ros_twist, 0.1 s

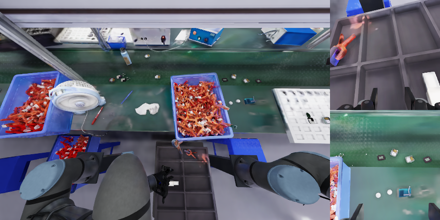R 371 -537 437, 49 -1 -87, 1 -100 2, 88. L -52 -41 -115, 11 -69 -72, -98 5 -19, 42. Camera 117 2 648, 37 1 -93, 2 -100 -1

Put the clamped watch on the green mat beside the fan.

right_twist: {linear: {x: 0.000, y: 0.000, z: 0.000}, angular: {x: 0.00, y: 0.00, z: 0.00}}
right_gripper: {position: 0.088}
left_twist: {linear: {x: 0.264, y: -0.117, z: 0.039}, angular: {x: 0.11, y: -0.18, z: -0.03}}
left_gripper: {position: 0.042}
